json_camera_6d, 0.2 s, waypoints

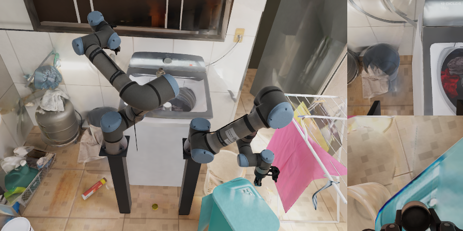R 539 433 1532, 6 68 73, -25 72 -65, 35. L -392 -378 1434, -4 31 95, 100 5 3, 88. Camera 1996, 6 -73 -68
{"right": {"position": [0.539, 0.433, 1.532], "rotation": [0.967, 0.144, -0.211, -0.249, 0.716, -0.652], "gripper": 0.035}, "left": {"position": [-0.392, -0.378, 1.434], "rotation": [0.035, -0.950, 0.309, 0.999, 0.046, 0.027], "gripper": 0.088}}

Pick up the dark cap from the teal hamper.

{"right": {"position": [0.584, 0.328, 1.574], "rotation": [0.983, -0.037, -0.180, -0.074, 0.816, -0.573], "gripper": 0.000}, "left": {"position": [-0.392, -0.378, 1.434], "rotation": [0.035, -0.950, 0.309, 0.999, 0.046, 0.027], "gripper": 0.088}}
